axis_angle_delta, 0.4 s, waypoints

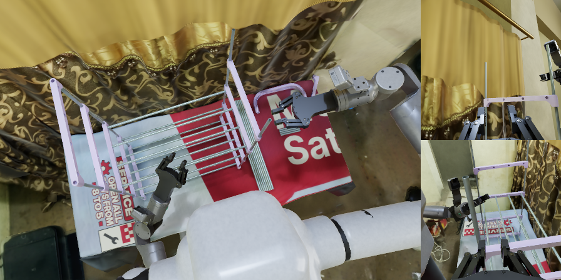R 298 -172 559, 1 98 -20, 100 -2 -5, 21. L 272 96 462, 55 -55 63, -74 -67 7, 31. Camera 121 44 1231, 23 -6 -97, -25 -97 0

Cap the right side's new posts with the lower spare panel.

right position: 12.6 -1.5 -10.7; rotation: -0.27 0.67 -0.69 28.1; gripper: 2.1
left position: 0.0 0.0 0.0; gripper: 3.1
